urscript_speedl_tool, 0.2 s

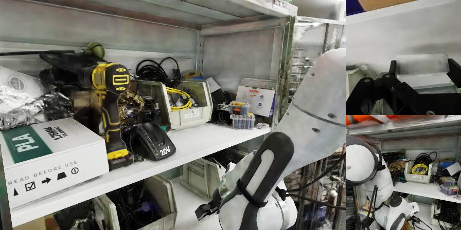R 123 477 677, -30 79 53, -87 0 -49, 70. Camera 536, 0 20 98, 100 -2 0

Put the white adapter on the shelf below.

speedl(in_tool([-0.069, 0.027, 0.101, -0.02, -0.13, -0.03]), a=5)
rq_move(169)
